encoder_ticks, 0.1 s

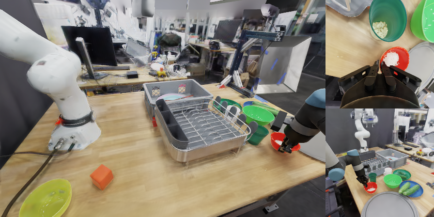R joints -197 -70 143 -174 -101 -48, 417 -36 46, 13 -24 -96, 47 -84 27, 6. Camera 196 577 500, 80 -24 -55, -28 -96 1
-195,1253,3670,64,901,1504,6

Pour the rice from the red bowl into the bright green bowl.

-197,1228,3668,91,902,1502,0
